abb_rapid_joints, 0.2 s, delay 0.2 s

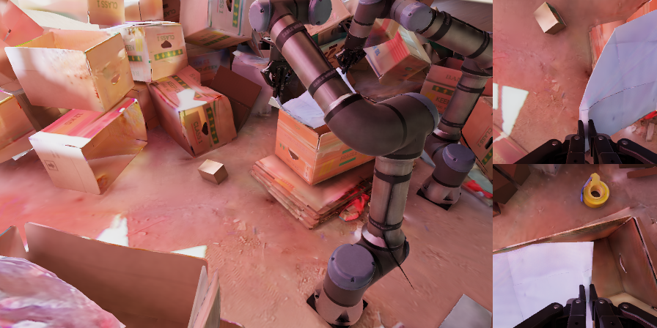R joints -45 -89 -70 -108 74 70, 483 -191 487, 24 -16 -96, -44 -90 4, 8. L joints -99 -101 -51 -122 97 7, 488 210 501, -6 13 -99, -28 -95 -11, 8. Camera -163 911 940, 59 -52 -62, -65 -76 0
T_ROB_R: MoveAbsJ [-44.6,-89.4,-69.9,-107.6,73.8,70.3], vmax, fine, tool0;
T_ROB_R: g_MoveTo 8.4;
T_ROB_L: MoveAbsJ [-98.8,-101.0,-51.2,-122.3,97.2,6.7], vmax, fine, tool0;
T_ROB_L: g_MoveTo 8.3;

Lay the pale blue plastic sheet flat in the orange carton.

T_ROB_R: MoveAbsJ [-47.2,-86.5,-72.7,-107.3,73.6,67.7], vmax, fine, tool0;
T_ROB_R: g_MoveTo 0.4;
T_ROB_L: MoveAbsJ [-102.8,-102.8,-48.7,-123.7,97.3,2.6], vmax, fine, tool0;
T_ROB_L: g_MoveTo 0.0;
